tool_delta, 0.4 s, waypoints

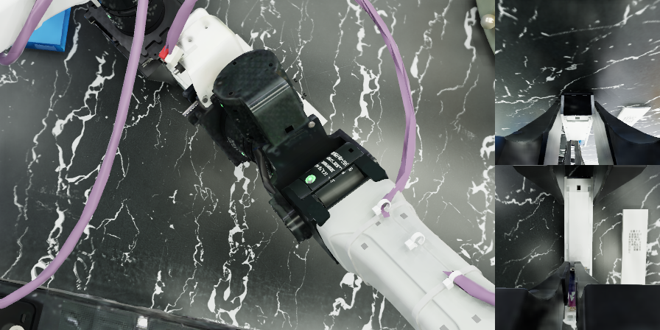R -30 723 160, -50 70 51, 71 0 70, 7. L -83 752 221, 9 99 -9, 71 0 71, 28. Camera 767, 0 99 13, 100 0 0

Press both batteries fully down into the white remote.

R482498497501493501499 L513490521506506499490
